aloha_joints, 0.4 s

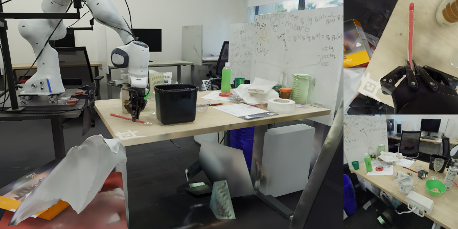R joints -36 43 -1 -111 2 146 3, 456 -350 15, -9 9 -99, 69 72 0, 12. Camera 451 -1581 382, 14 95 -27, 99 -14 0
[-0.636, 0.749, -0.016, -1.932, 0.040, 2.544, 0.057, 0.13]

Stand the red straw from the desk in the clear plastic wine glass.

[-0.640, 0.748, -0.016, -1.933, 0.038, 2.544, 0.056, 0.20]
